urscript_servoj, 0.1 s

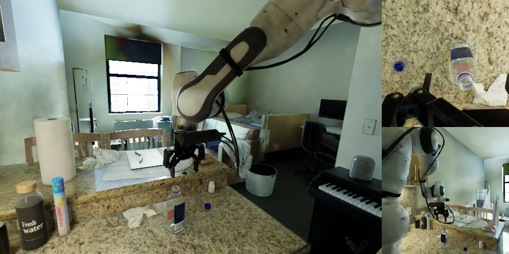R joints -9 12 29 -126 -13 138 29, 529 178 247, 3 -4 -100, -1 100 -4, 89. Camera -15 469 541, 85 -48 -19, -49 -87 3
servoj([-0.1610, 0.2089, 0.5058, -2.1945, -0.2214, 2.4026, 0.5064])
rq_move(0)

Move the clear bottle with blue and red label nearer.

servoj([-0.1583, 0.2965, 0.4953, -2.1113, -0.2440, 2.3916, 0.4969])
